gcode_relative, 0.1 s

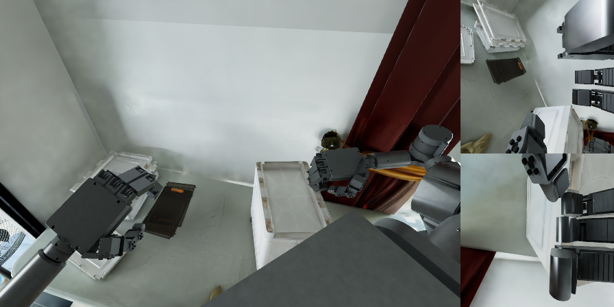R 306 -547 351, -1 3 -100, -88 -47 -1, 0, tips -63 -84 120, -58 -90 113, -31 -92 92, -6 -90 63. L 408 0 500, 24 -39 -89, 70 -57 43, 60, tips -58 77 133, -67 142 127, -47 171 130, -11 105 32. Base. Head -30 41. Camera 46 -28 931, 65 -38 -66, -50 -87 0

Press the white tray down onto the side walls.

T1 G91 G1 X-0.1 Y0.1 Z6.4
T2 G91 G1 X0.0 Y0.0 Z0.0 A0.0 B0.0 C0.0 S62.5
